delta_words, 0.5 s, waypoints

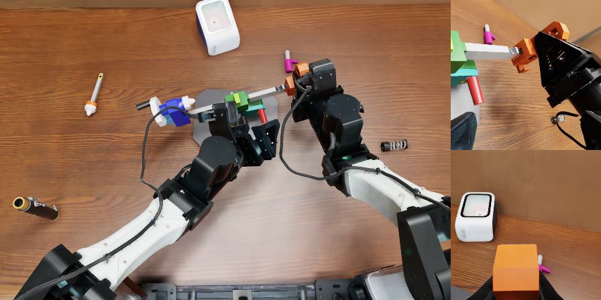R 163 729 408, -26 26 93, 96 -6 28, 21. L 69 716 284, 58 35 73, 67 -72 -19, 78. Camera 896, 0 95 31, 100 0 0

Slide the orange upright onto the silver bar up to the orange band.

R right 1 tipaway 0 open 22 L right 0 tipaway 0 close 1
